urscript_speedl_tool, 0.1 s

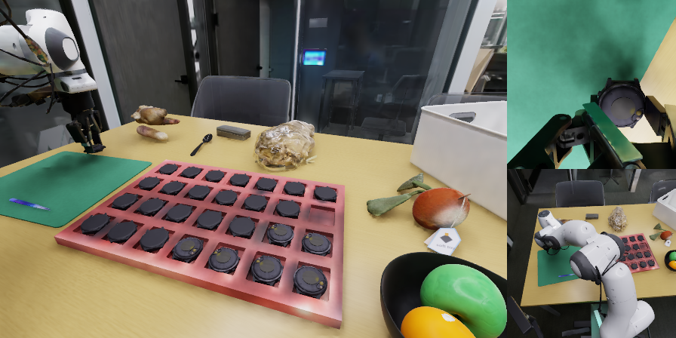R -486 286 701, 1 100 2, -10 -2 99, 46. Camera 330, -1 47 88, 100 2 0

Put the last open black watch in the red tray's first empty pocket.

speedl(in_tool([-0.064, -0.046, -0.004, -0.01, 0.02, -0.12]), a=5)
rq_move(237)
